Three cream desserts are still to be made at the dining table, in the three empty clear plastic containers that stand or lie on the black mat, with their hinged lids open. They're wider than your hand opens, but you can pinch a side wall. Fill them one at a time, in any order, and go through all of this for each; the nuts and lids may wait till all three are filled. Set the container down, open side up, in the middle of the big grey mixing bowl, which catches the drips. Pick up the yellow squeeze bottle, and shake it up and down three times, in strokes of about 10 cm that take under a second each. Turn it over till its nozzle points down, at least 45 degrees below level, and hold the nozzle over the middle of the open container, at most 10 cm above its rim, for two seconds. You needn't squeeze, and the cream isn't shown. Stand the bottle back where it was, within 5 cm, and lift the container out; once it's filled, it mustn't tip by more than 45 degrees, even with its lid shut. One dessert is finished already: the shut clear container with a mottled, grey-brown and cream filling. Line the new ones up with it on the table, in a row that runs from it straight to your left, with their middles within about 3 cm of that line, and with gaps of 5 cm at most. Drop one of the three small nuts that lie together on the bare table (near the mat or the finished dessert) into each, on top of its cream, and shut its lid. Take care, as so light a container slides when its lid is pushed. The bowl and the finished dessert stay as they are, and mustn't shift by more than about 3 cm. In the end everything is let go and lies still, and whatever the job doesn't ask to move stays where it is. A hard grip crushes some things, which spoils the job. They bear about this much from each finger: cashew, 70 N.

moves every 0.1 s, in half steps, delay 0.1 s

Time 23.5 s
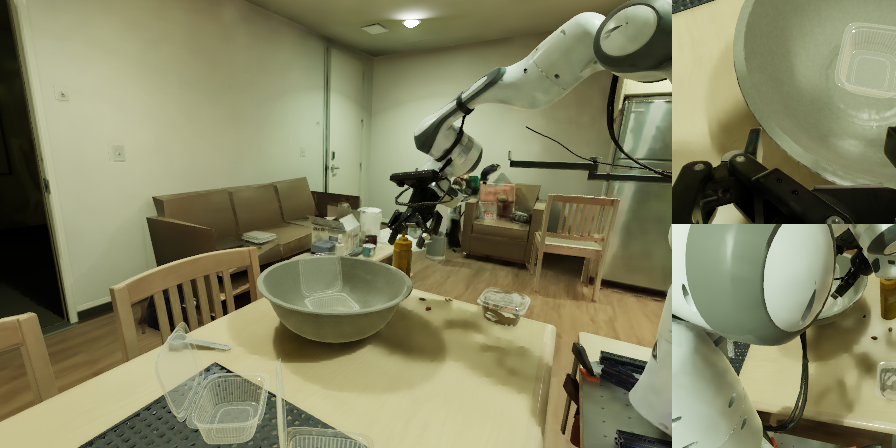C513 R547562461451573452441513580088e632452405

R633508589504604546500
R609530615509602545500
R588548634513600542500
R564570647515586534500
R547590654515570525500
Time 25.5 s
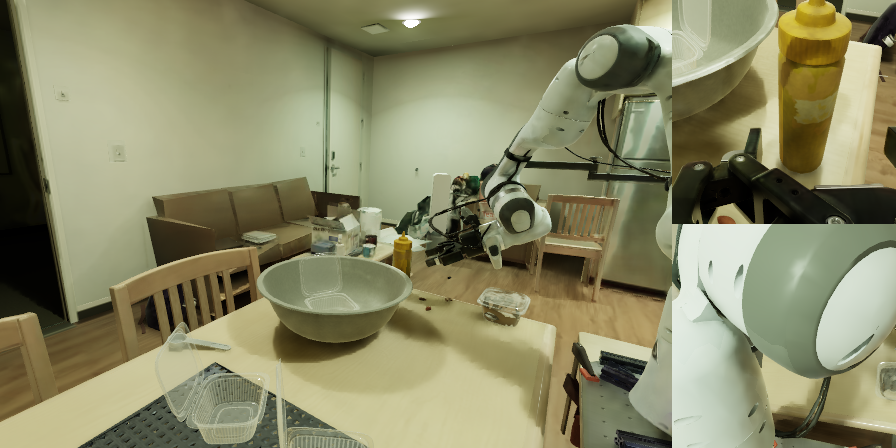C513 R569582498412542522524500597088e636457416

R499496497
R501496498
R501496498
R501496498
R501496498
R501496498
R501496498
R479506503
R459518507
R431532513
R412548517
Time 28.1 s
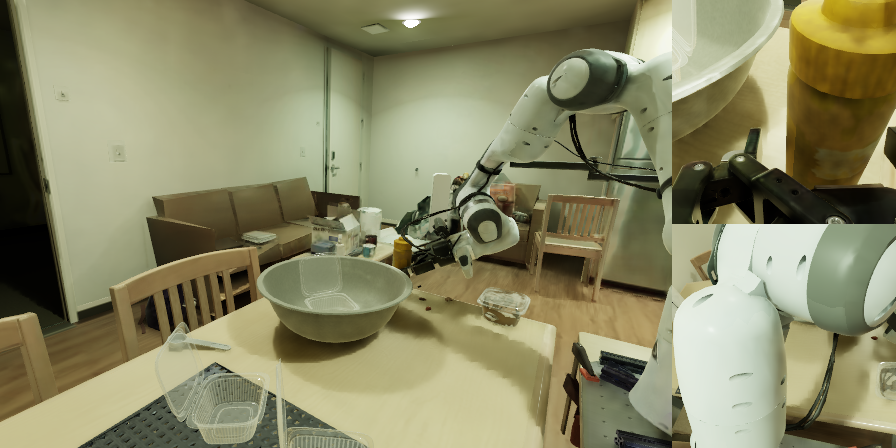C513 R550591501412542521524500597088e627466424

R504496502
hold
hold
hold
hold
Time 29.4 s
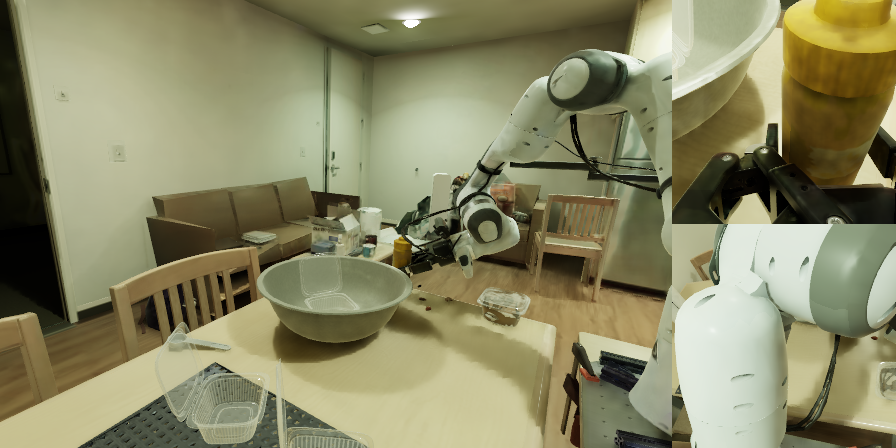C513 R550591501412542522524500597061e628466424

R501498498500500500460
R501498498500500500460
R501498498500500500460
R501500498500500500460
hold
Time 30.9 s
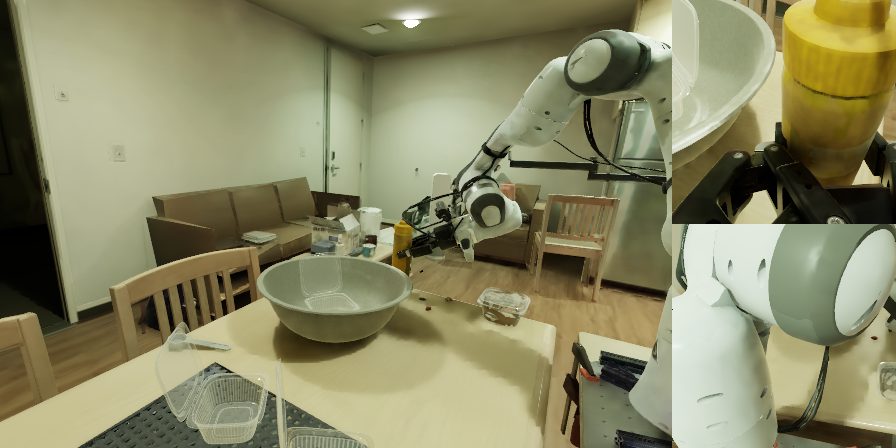C513 R551575503412541523524498597055e631459415

R500300482495500497490
R500300482494500499490
R500302482492502498490
R502424483492502498490
R501544485492502498490
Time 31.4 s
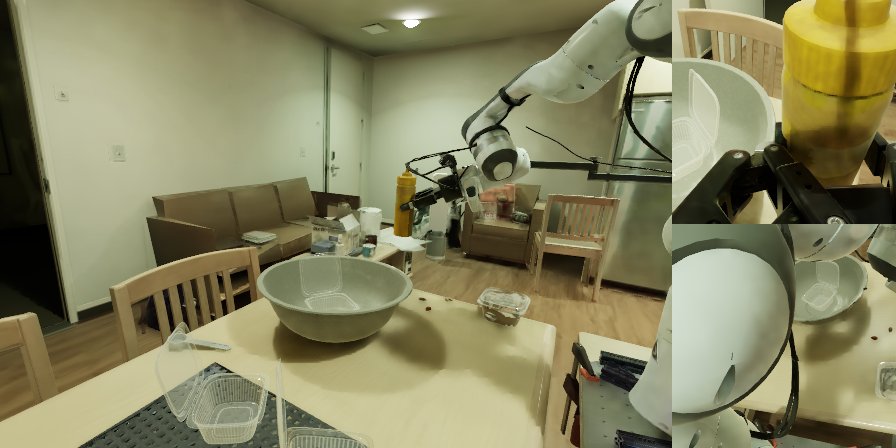C513 R550539503412541523523497597055e639448398

R499652488492500498490
R496710498492500498490
R489600508
R484470515
R481346522501498507490
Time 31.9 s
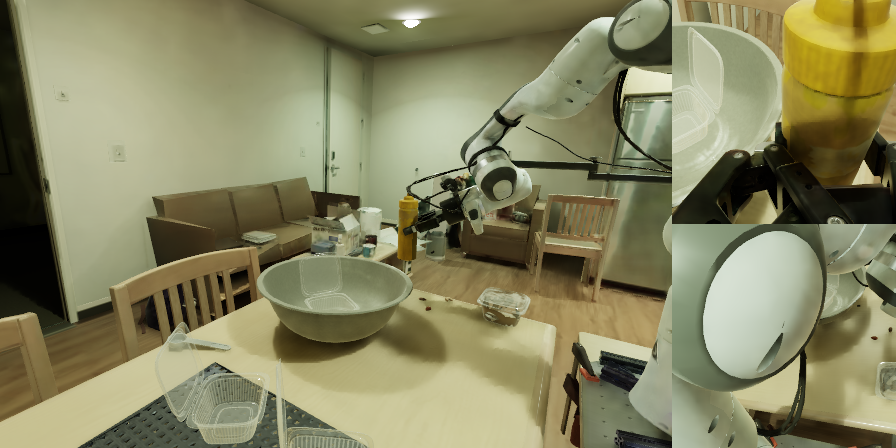C513 R553559498413545522524500597055e637450401

R481276520503500508490
R489378508
R496508500
R498634495494500499490
R497706501492500498490
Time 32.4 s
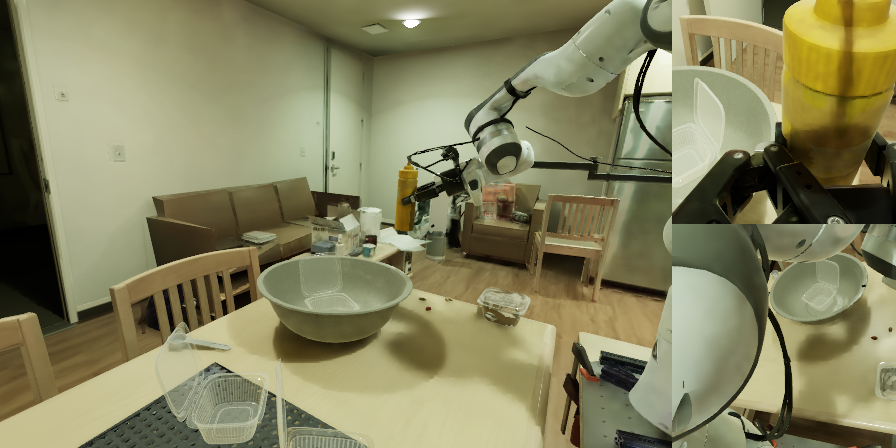C513 R551539500412541523524498597055e641447394

R491602509
R486472515
R481348522502498505490
R481276520504498506490
R488378507
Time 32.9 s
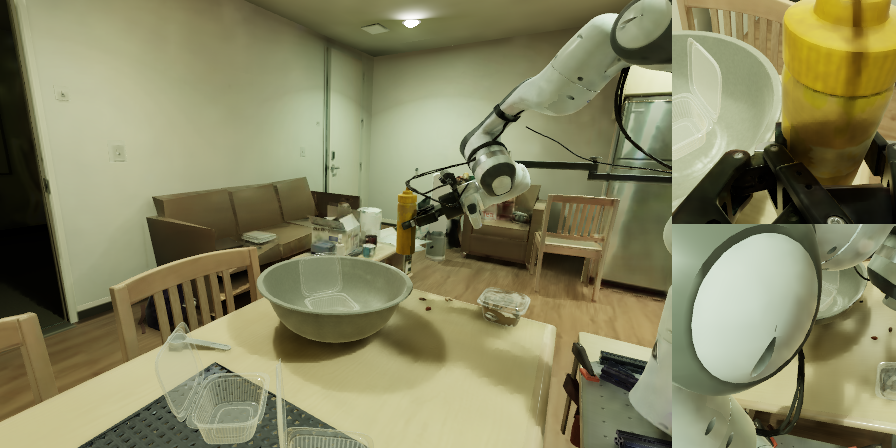C513 R552550501413544521523499597055e637450401

R494508499
R497634496494502499490
R497706501492502498490
R493602510
R486474515
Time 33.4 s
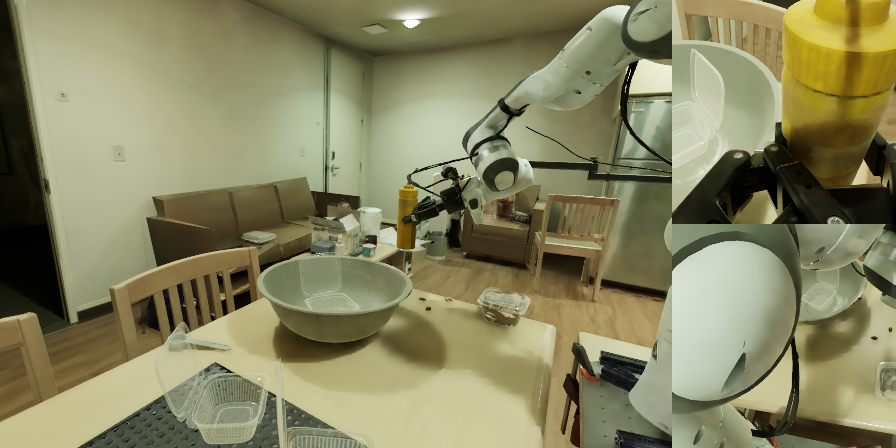C513 R552550499413543523525499597055e638448398

R481350522501498507490
R482278518503498508490
R451318487511496505490
R419386456519496502490
R398456440543488499490
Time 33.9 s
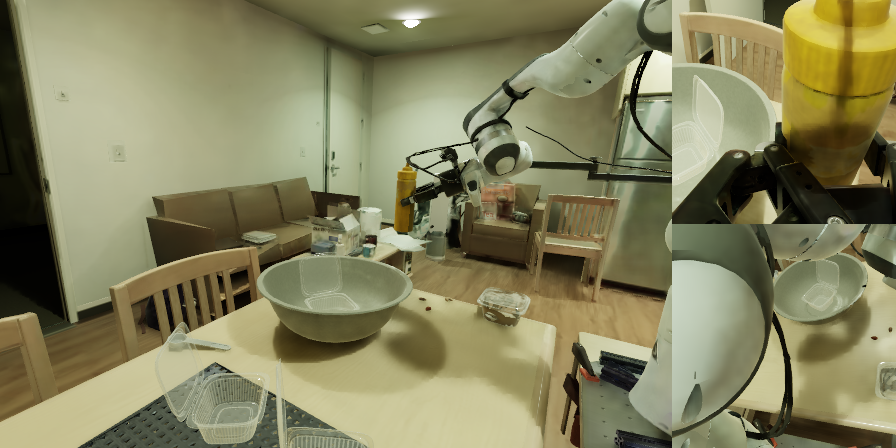C513 R550537501412541523523497597055e640447394

R409500445545486495490
R418514454563480495490
R441508476555484496490
R440504482568482497490
R447500490559484498490
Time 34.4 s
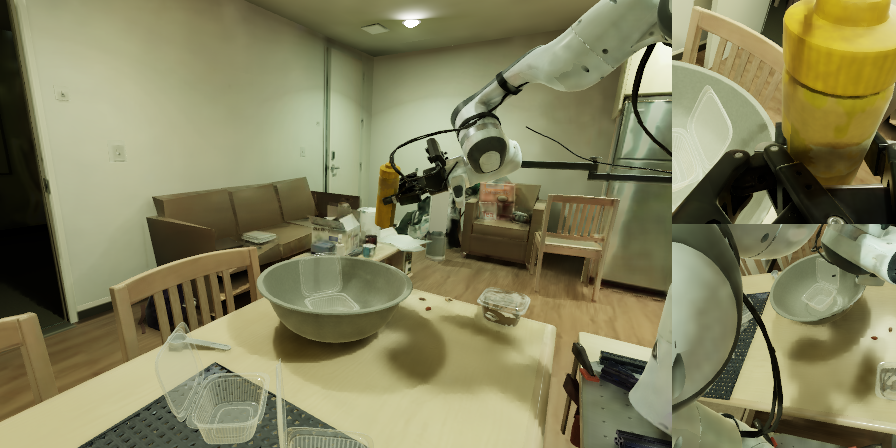C513 R534532490410535526513463592055e639446389

R437500483572480497490
R444498486561482498490
R431498478574478498490
R441496485559480502490
R429496477577476502490
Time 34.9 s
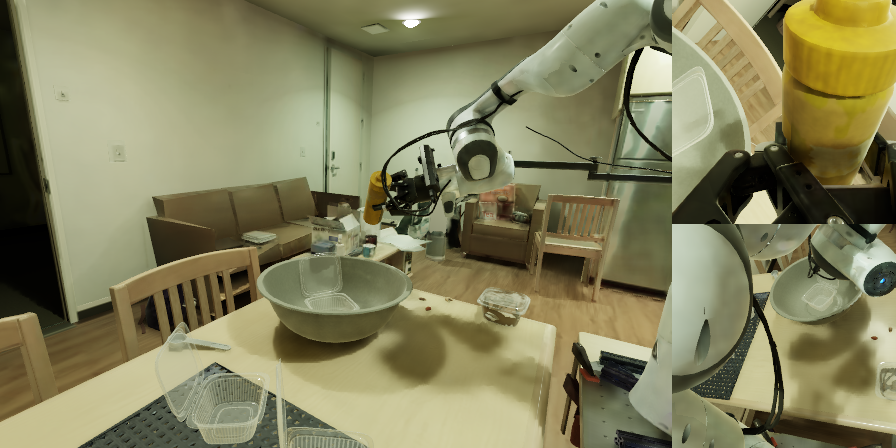C513 R526534485408527529501428569055e636446390

R443496485559480502490
R426496478580476501490
R411498468599470501490
R394500462617464501490
R385506458627462499490
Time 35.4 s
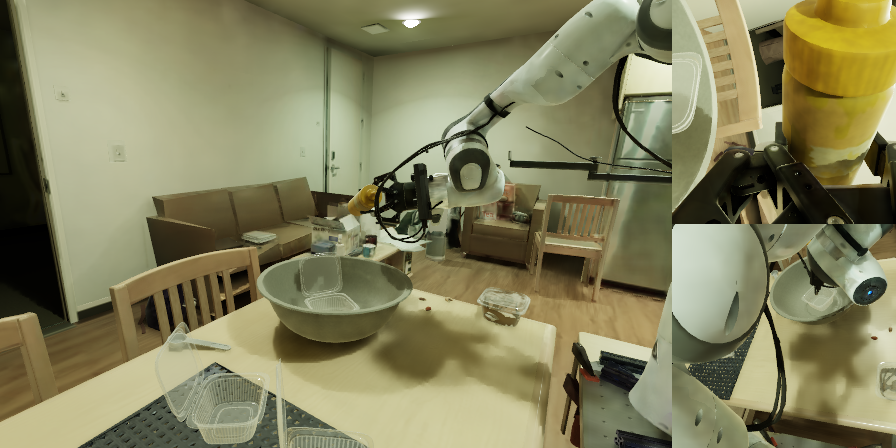C513 R516534478404516524490404525055e632448394

R383514461631460499490
R382516465631460499490
R383524466633460500490
R386530465634458498490
R387552463632458498490
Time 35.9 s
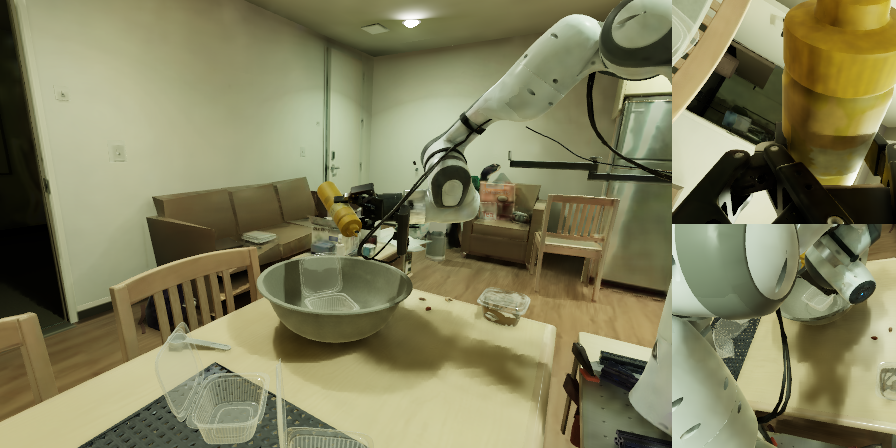C513 R498538467400506508491418444055e623454401

R386572460632458498490
R402592468600466500490
R420608477571474501490
R444582491540484504490
R463550502522488504490
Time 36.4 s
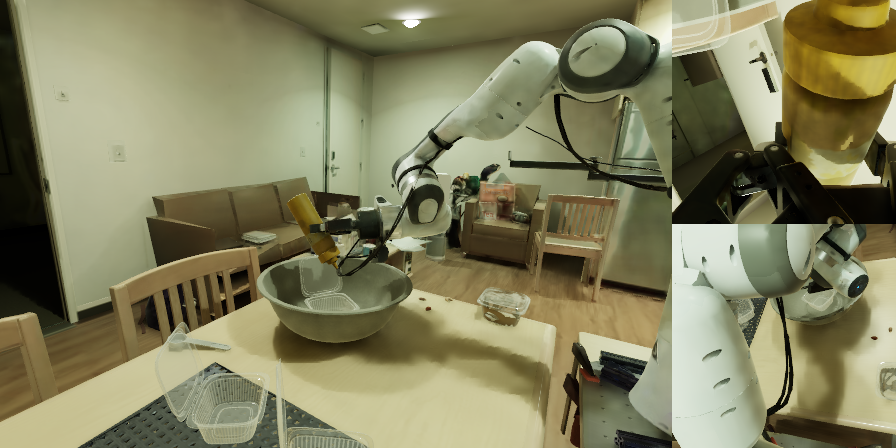C513 R484552459401510493504468405055e612462407

R475518510513492504490
R479496512509494504490
R481490506506494505490
R483494503505494504490
R487500500503494504490
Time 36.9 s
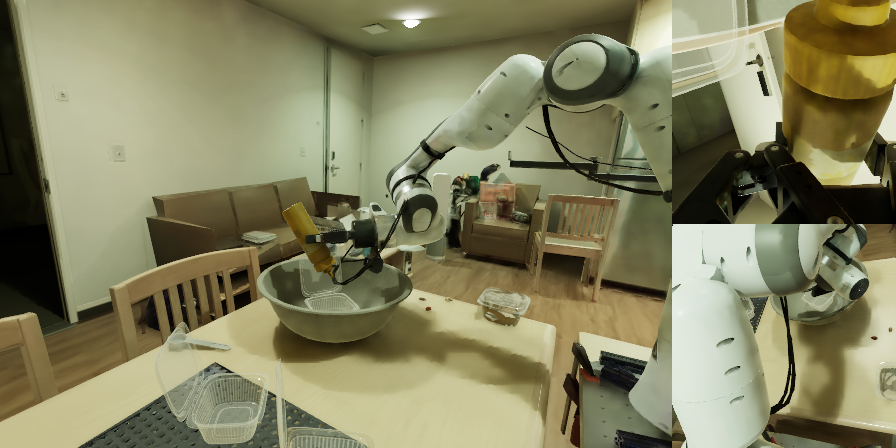C513 R481556460401510492506475403054e608466409

R491506500
R496506500
R497504501
hold
hold
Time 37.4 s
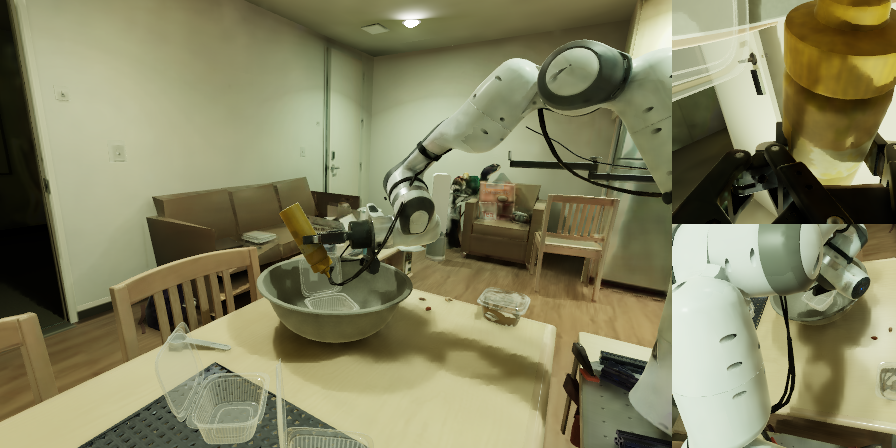C513 R480557460401509489508476403054e607468410

R503496499
R503496499
R503498499
R503498499
R503498499
R503498499
R503498499
R503498499
R503498499
R503498499
R503498499
R503498499
R503498499
R503498499
R503498499
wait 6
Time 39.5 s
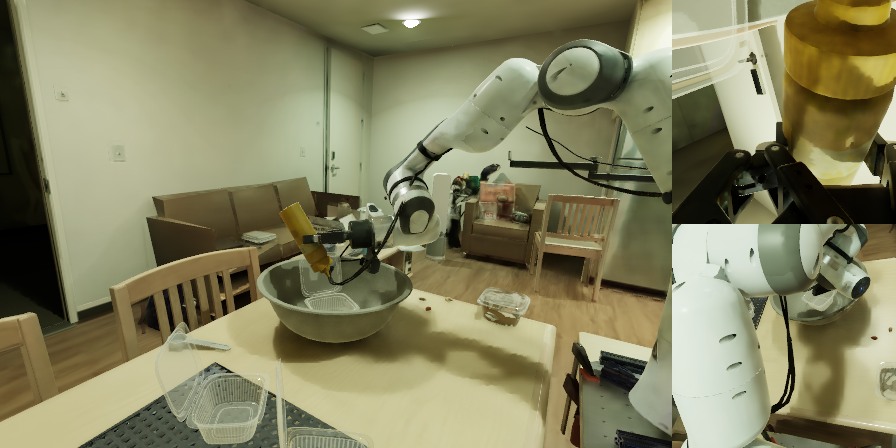C513 R480556460401509489508476403054e607467410

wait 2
R506472505498502499490
R512444508496502500490
R539406530471508499490
R566380548448516502490
R592388562420524501490
